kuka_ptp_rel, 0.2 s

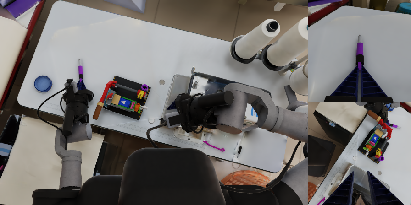R joints -53 -70 52 -133 -82 57 -128, 275 -56 240, 2 58 -81, 94 27 22, 31. L joints 0 10 5 -78 17 9 96, 451 324 15, 88 7 -46, 9 -100 1, 7. Camera 145 -1 1159, 18 0 -98, 0 -100 0

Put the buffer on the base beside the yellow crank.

R: GRIP(31.5)
L: PTP_REL {A1 0.92, A2 3.50, A3 -1.00, A4 -6.71, A5 3.90, A6 8.69, A7 -2.12}
L: GRIP(0.0)
